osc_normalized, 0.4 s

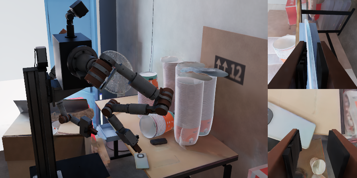R 210 -422 114, 53 -28 -80, 4 -93 36, 30. L 104 126 -34, 50 -85 -15, -9 12 -99, 9. Camera -334 -1717 992, 35 87 -34, 93 -37 0

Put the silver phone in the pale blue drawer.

[-0.105, -0.023, -0.056, -0.173, -0.122, 0.181, 0.17, 0.000, 0.000, 0.000, 0.000, 0.000, 0.000, 0.88]
